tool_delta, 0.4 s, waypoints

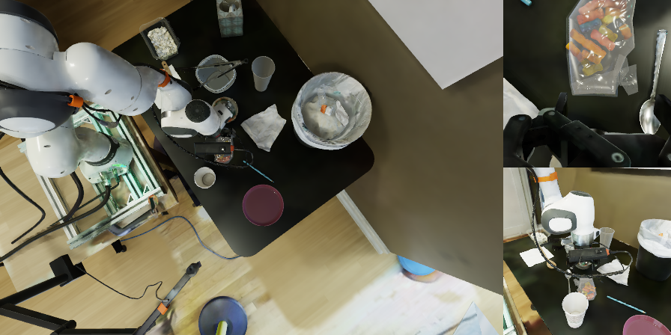R -124 1013 260, 7 100 3, -100 7 1, 88. Camera 1104, 2 99 12, 100 -2 0

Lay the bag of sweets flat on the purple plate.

R490492557493502502499
